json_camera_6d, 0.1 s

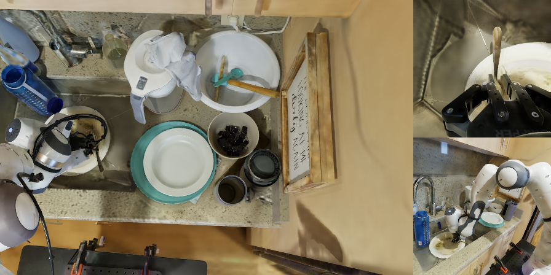R -415 44 1262, 34 19 92, -86 45 22, 23. Camera 1276, 1 -27 -96
{"arm": {"position": [-0.415, 0.044, 1.262], "rotation": [0.373, 0.871, -0.319, -0.864, 0.452, 0.224], "gripper": 0.023}}

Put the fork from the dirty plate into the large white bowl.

{"arm": {"position": [-0.412, 0.044, 1.271], "rotation": [0.373, 0.873, -0.314, -0.866, 0.449, 0.220], "gripper": 0.023}}
